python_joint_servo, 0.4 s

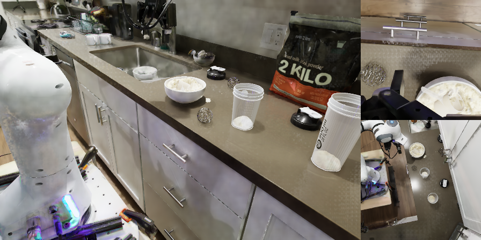R joints 6 -30 9 -137 3 104 10, 366 99 255, -7 -4 -100, -6 100 -4, 88. Camera -35 -488 404, 56 65 -51, 77 -64 2
arm.servo_j([0.098, -0.522, 0.150, -2.386, 0.052, 1.814, 0.177])
arm.gripper.move(0.088)

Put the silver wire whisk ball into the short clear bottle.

arm.servo_j([0.029, -0.437, 0.115, -2.442, 0.023, 1.977, 0.214])
